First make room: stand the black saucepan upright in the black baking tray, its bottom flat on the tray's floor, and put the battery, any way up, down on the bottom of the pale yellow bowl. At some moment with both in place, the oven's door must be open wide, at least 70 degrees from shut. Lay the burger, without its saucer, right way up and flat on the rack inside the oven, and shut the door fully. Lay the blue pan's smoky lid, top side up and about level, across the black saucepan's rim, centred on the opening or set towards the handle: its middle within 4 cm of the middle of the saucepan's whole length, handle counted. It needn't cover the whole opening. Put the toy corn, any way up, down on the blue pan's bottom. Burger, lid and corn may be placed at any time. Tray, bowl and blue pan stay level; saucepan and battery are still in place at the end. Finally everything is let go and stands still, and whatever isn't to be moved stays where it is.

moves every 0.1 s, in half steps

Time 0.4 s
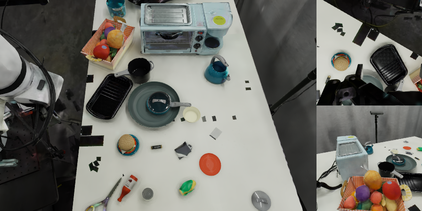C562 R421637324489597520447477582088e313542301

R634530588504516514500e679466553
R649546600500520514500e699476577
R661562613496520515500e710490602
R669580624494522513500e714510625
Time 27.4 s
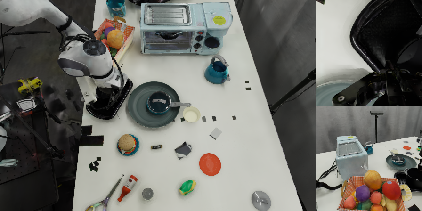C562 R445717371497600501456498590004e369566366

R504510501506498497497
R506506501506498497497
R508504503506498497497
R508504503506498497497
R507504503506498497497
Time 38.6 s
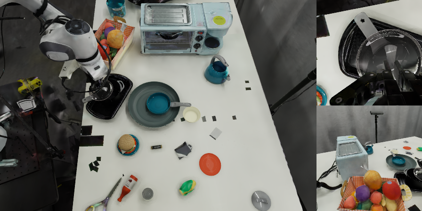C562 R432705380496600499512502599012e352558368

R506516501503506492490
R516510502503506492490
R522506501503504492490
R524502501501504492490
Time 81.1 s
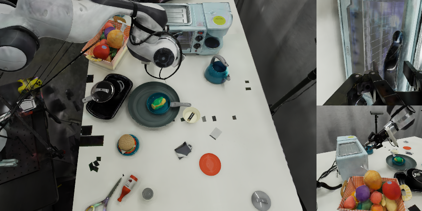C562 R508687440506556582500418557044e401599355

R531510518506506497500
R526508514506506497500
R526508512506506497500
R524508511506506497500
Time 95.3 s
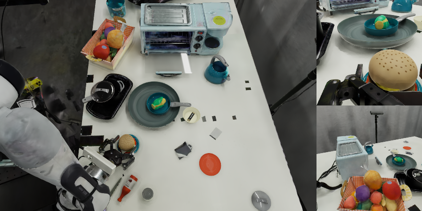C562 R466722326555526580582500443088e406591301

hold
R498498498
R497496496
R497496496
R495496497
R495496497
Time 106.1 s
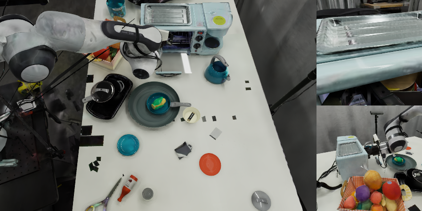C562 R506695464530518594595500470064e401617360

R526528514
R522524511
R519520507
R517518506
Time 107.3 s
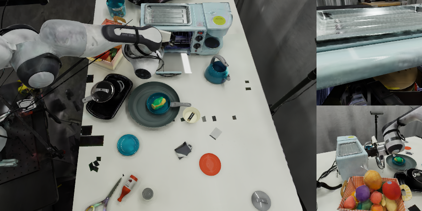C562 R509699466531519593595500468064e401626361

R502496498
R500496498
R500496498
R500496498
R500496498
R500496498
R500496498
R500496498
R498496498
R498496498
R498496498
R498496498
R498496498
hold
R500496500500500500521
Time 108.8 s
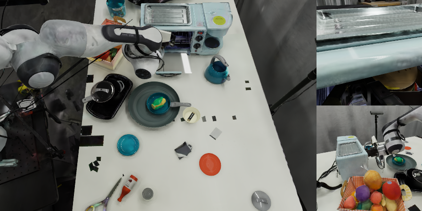C562 R509699466531519593595500468064e401626361

R500496500500500500521
R500496500500500500521
R500496500500500500513
R500498500500500500505
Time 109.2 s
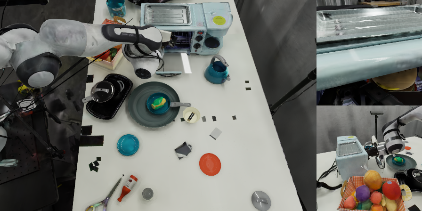C562 R509698466531519593595500468085e401625361

hold
hold
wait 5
R493498479
R486496458
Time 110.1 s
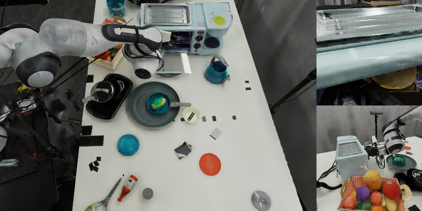C562 R509699465531520593595500468084e401624360

R479492434
R471484423
R462480404500490500500
R453480394496482503500
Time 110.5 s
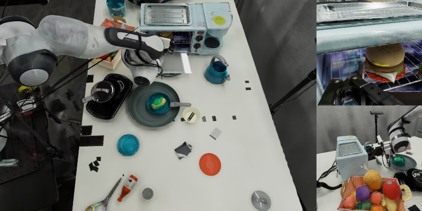C562 R507700454530521593595500470084e403614356

R449482394492476503500
R448486400490474503500
R458488433492482503500
R467490466497488505500
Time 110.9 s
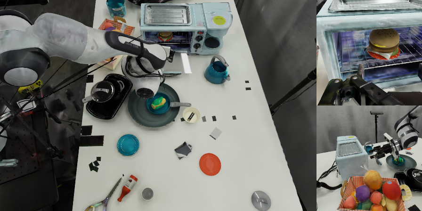C562 R503698440521526594598499479084e405604350

R473492492499492504500
R478494503501494504500
R484494504
R489494506
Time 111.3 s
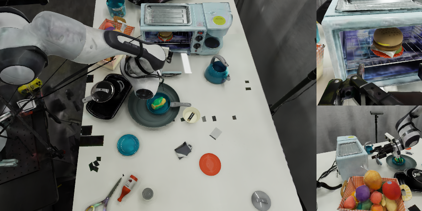C562 R501698439519526595598500480084e405602349

R493494505
R496496503
hold
hold
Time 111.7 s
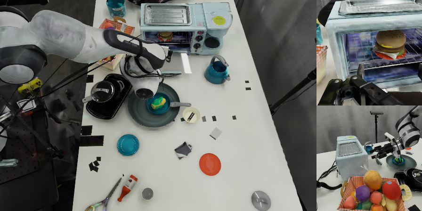C562 R500697439518526595598501482084e405602350

hold
hold
hold
hold
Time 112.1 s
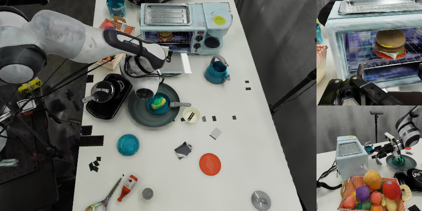C562 R500697439518526595598501482084e405602350

R479508479486506504460
R455518456473514508460
R427528426452524515460
R402528405438532519460
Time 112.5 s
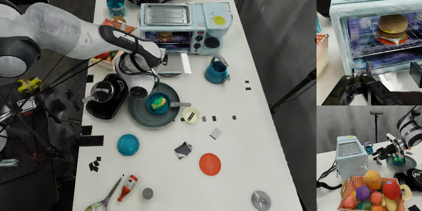C562 R495702433521539589597502476058e401594351

R384524393430536522460
R373520387429538524460
R382534397438532521460
R396554410446526518468
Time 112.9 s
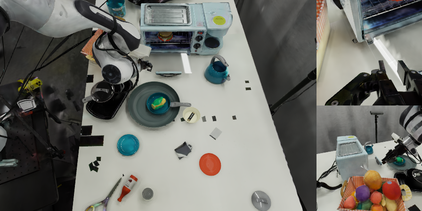C562 R480707419529569567591502459022e391578356

R428576435462516514477
R457592456473510510486
R482598474483506506495
R498604486486504504500
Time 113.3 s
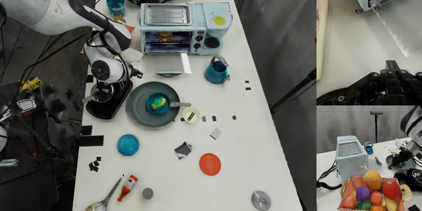C562 R471717412527578556589502455003e389578359

R522586497488502502500
R544566510492502499500
R563544517493502497497
R572528522495502497497
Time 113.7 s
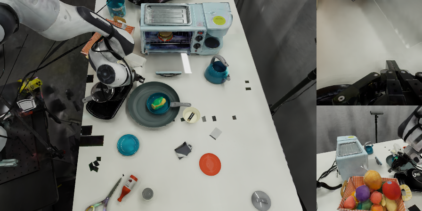C562 R474725411525580554589502455002e391584361

R568522521495502497498
R559522520
R543522516
R528524514
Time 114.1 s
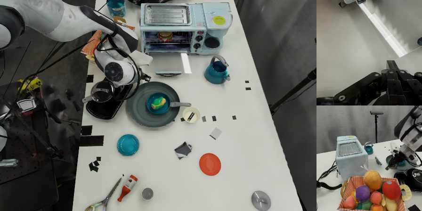C562 R481724413526581553589502454000e393588362

R520524511
R516522510
R514520510
R514520510
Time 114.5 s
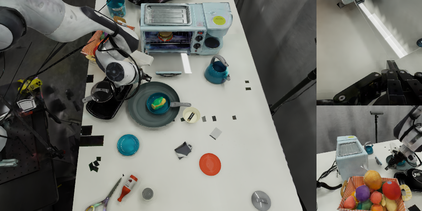C562 R482725413526581553589502454000e393589362

R511518509
R509514507
R507508503
R504502501
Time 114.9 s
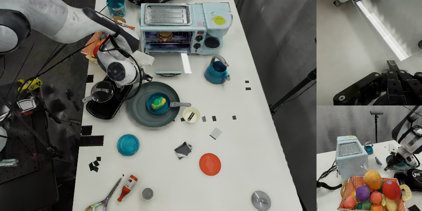C562 R483728414527581552589500454000e394592363

hold
R500496498
R498496498
R496496499
R496496499
R496496499
R496496499
R496496499
R496496499
R496496499
R496496499
R498496498
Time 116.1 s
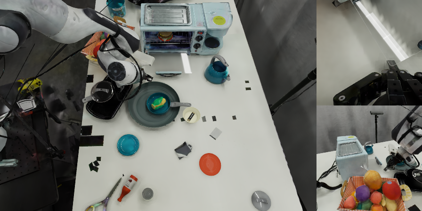C562 R483728414527581552589500454000e394592363

R498496498
R498496498
R498496498
R498496498
hold
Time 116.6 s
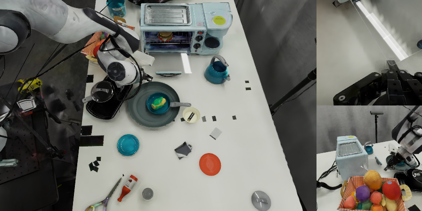C562 R483727414527581552589500454000e394592363

hold
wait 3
R507492509504496497500
R515482518506494497500
R518458524517482492500
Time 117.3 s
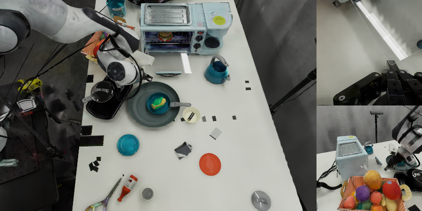C562 R483727414527581552589500455000e394591362

R523432531529472488500
R524402541542460486500
R525378549554452484500
R519370564560448483500
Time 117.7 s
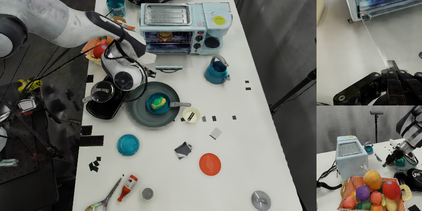C562 R485717418519569570596501472000e397588356

R513374575563446485500
R507396590557450490500
R505416604551456493500
R506446614538468495500
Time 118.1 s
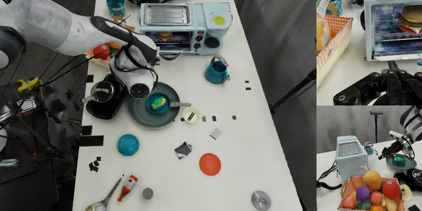C562 R486700426505547588600501493000e400587348

R507470620528480496500
R505494608518488499500
R505506594512492500500
R508514572508494501500
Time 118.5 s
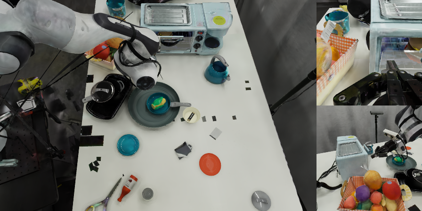C562 R485694440499537593600499501000e401591349

R510518555507496503500
R512520543507498503500
R511520535505500505500
R510520527505500505500
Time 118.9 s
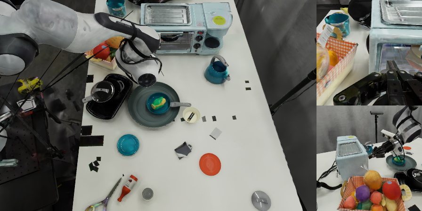C562 R485694445498535594600498503000e402594351

R509518523503500506500
R507516521
R507516521
R507516519
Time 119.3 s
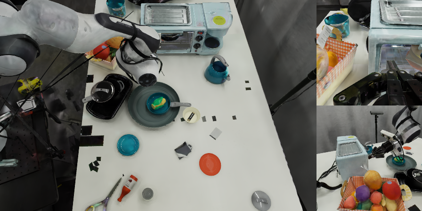C562 R486694446498535594600499503000e402596351

R506516517
R508510513
R507504509
R507496505
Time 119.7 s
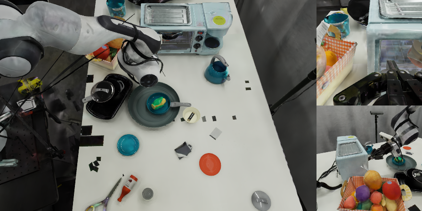C562 R486697447497534594600501503000e403599352

R503492506
R501492506
R499492504
R499492504
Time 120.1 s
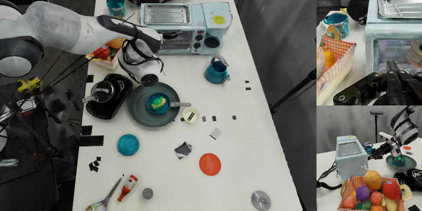C562 R487697448497534594600501503000e403599353

R500494502
R500494500
R500494500
R501486476502502500540
R501476449500502500540
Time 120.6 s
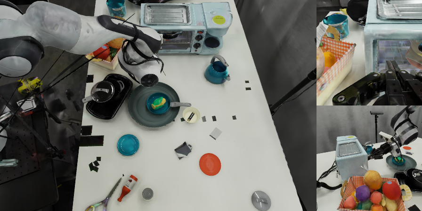C562 R487696448498534594600501502008e403599352

R500464411500500500540
R495452378500500500540
R491450362500500500540
R482454361498498498540
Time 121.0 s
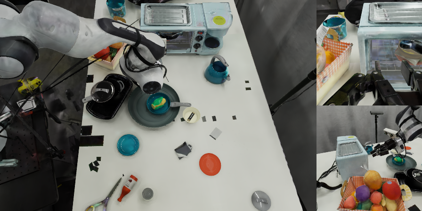C562 R491691436499532595600501500042e403594348

R473464383496496499540
R464476406495494497540
R461488437493494497533
R460496457493494497524
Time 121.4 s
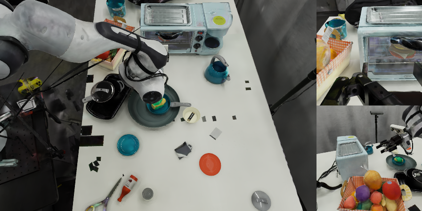C562 R492686426500531595600501500072e403589344

R461502469493494497516
R464504471493494497507
R466504473493494497500
R468504472493494497500
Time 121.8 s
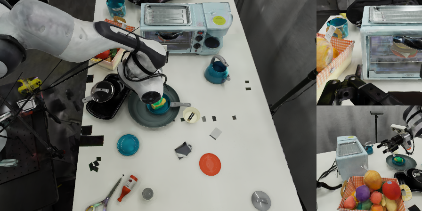C562 R490686425499532595600500501088e402587343

R472502476496494499500
R479504479
R486506484
R491508493
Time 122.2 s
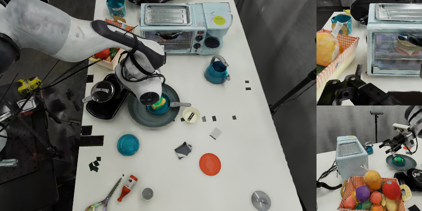C562 R487686422498534594600500503088e401585342

R496506499
R501504504
R503500504
R505500503
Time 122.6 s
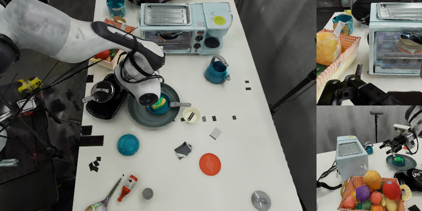C562 R486686422497534594600500503088e401584342

R507500503
R506500501
R506500501
R506500501
R506502501
R504502501
R504504501
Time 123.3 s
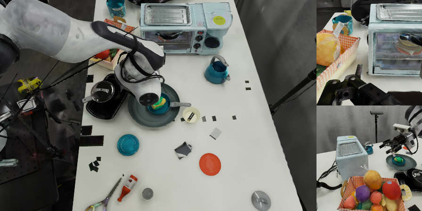C562 R487686422497534594600500503088e401585342

R502504502
R502506502
R502506502
R502506502
R502504500
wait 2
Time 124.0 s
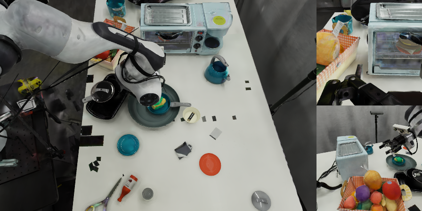C562 R487687422497534594600500503088e402585342

hold
hold
hold
hold
hold
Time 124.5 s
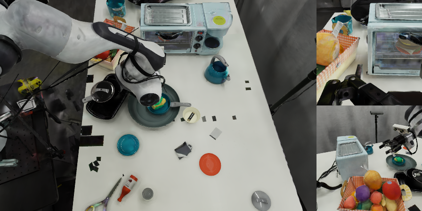C562 R487687422497533594600500503088e402585342

hold
hold
hold
hold
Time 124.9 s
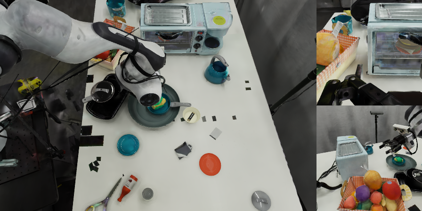C562 R487687422497533594600500503088e402585342

hold
hold
hold
hold
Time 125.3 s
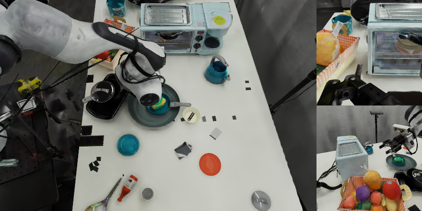C562 R487687422497533594600500503088e402585342

done
